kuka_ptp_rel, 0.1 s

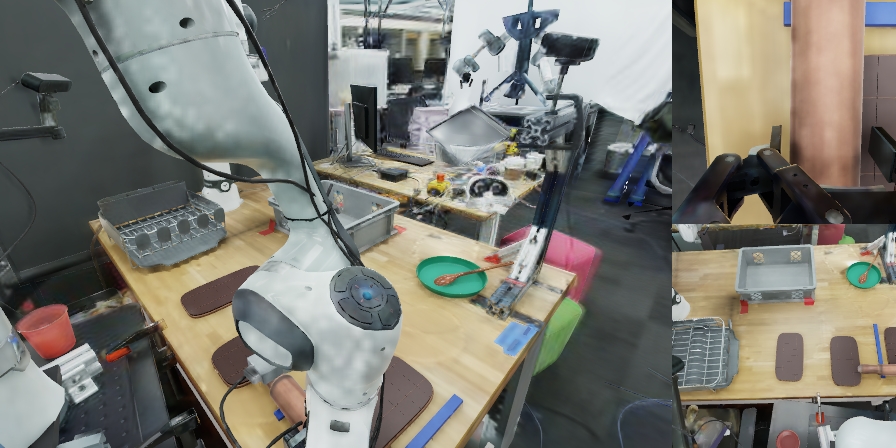R joints -36 34 0 -133 29 153 22, 369 -242 29, -2 28 -96, 100 8 0, 67. Camera 219 -526 546, 51 75 -43, 81 -58 -5

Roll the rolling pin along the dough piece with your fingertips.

PTP_REL {A1 0.59, A2 -2.53, A3 -0.40, A4 -1.58, A5 -1.09, A6 0.25, A7 -1.52}
GRIP(67.7)
